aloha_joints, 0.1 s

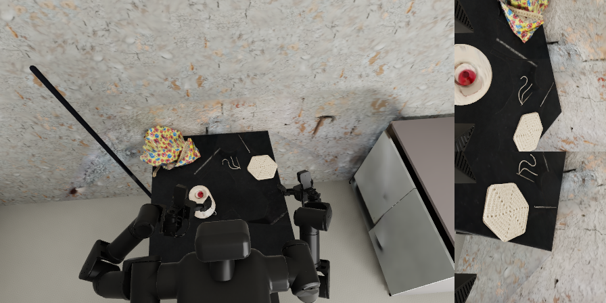R joints 5 -15 -21 -138 11 73 49, 477 -340 134, 77 23 -60, 28 -96 -1, 108. L joints -17 50 -17 -147 107 54 69, 399 96 217, 72 -29 -63, -37 -93 0, 108. Camera -164 -20 1360, 56 -2 -83, -7 -100 -2
[-0.290, 0.877, -0.301, -2.573, 1.875, 0.949, 1.207, 1.00, 0.088, -0.254, -0.361, -2.411, 0.193, 1.281, 0.858, 1.00]

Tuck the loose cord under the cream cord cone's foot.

[-0.278, 0.932, -0.240, -2.642, 1.972, 0.918, 1.261, 1.00, 0.088, -0.254, -0.361, -2.411, 0.193, 1.281, 0.858, 1.00]
